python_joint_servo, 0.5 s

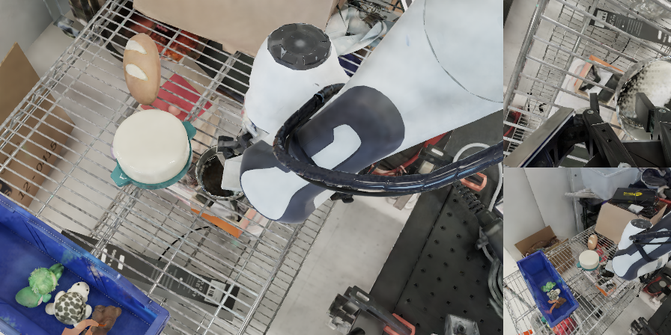R joints 11 40 -4 -121 23 167 46, 583 53 28, 12 7 -99, 86 50 13, 42. Camera 378 373 866, 23 -35 -91, -83 -55 0
arm.servo_j([0.199, 0.695, -0.078, -2.115, 0.408, 2.909, 0.798])
arm.gripper.move(0.042)

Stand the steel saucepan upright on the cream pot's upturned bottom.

arm.servo_j([0.180, 0.725, -0.062, -2.086, 0.432, 2.918, 0.766])
